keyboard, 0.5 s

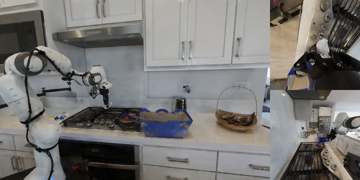R -242 306 1079, 12 97 22, -12 -21 97, 45. Camera 519, 0 17 99, 100 3 0

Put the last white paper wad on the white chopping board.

> a131 f12 w29 k1 q31 l4 x40
